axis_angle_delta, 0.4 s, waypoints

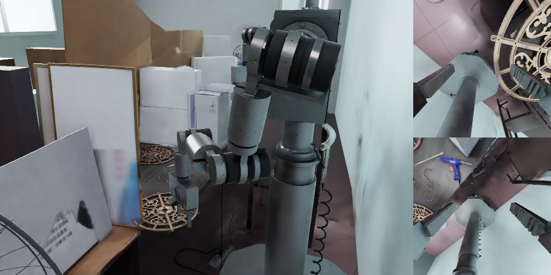R 316 -439 364, -2 0 -100, -70 -71 2, 78. L 358 205 60, 0 0 -100, 77 -64 0, 78. Base. Camera -59 1052 704, 34 -87 -34, -93 -36 0

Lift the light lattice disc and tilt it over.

right position: 0.0 0.0 0.0
base: 1.3 -1.5 1.6
